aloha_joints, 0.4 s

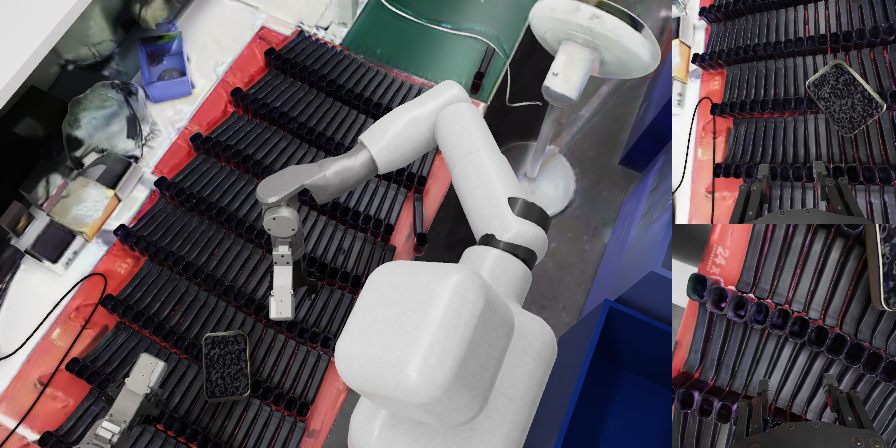R joints 61 49 -81 -106 0 26 74, 312 -118 128, -16 23 -96, 89 46 -3, 51. L joints -80 70 86 -107 -34 21 -52, 431 175 257, 23 -57 -79, -97 -4 -26, 42. Camera 53 208 1379, 19 -36 -91, -89 -46 0
[-1.398, 1.221, 1.499, -1.864, -0.593, 0.370, -0.913, 0.58, 1.063, 0.859, -1.419, -1.849, 0.004, 0.462, 1.290, 0.70]

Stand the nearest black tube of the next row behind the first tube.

[-1.398, 1.221, 1.499, -1.864, -0.593, 0.370, -0.913, 0.58, 1.261, 0.640, -1.701, -1.843, 0.024, 0.194, 1.391, 0.72]
